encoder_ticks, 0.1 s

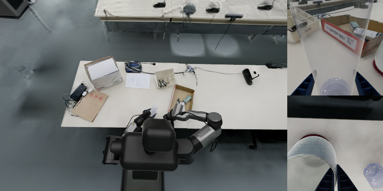R joints -74 -75 92 -122 106 -56 -25, 282 -197 90, 0 10 -99, -9 99 10, 4. L joints 3 15 -34 -98 -96 -15 -9, 351 -63 90, 65 -73 -22, -75 -66 0, 62. Camera 13 44 1285, 39 0 -92, 4 -100 1
1208,1200,3098,661,3254,1409,1759,4,2087,2214,1662,934,951,1873,1950,62

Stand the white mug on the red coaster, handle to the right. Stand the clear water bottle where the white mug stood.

1209,1200,3099,660,3255,1408,1758,0,2085,2214,1659,935,947,1873,1946,21
